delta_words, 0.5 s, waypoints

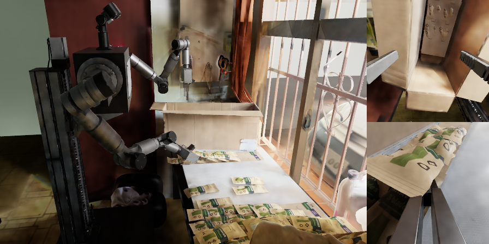R 89 691 1304, 66 56 50, 58 4 -81, 0. L 17 405 1569, 1 100 -1, 13 -1 -99, 92. Camera 717, 0 34 94, 100 0 0

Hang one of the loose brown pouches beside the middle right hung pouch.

R left 17 up 21 near 15 tipnear 3 ccw 1 tipright 1 L tipaway 0
